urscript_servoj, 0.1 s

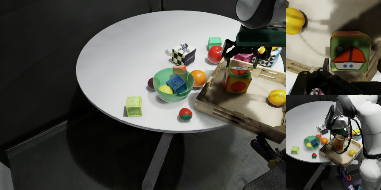R joints 25 22 -24 -135 18 155 26, 508 -8 103, 0 -2 -100, 62 79 -2, 88. Camera 137 531 561, 65 -26 -71, -44 -90 -8
servoj([0.4442, 0.3776, -0.4130, -2.3558, 0.3080, 2.7068, 0.4608])
rq_move(0)

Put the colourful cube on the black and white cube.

servoj([0.3690, 0.4520, -0.3320, -2.3275, 0.3975, 2.7613, 0.3735])
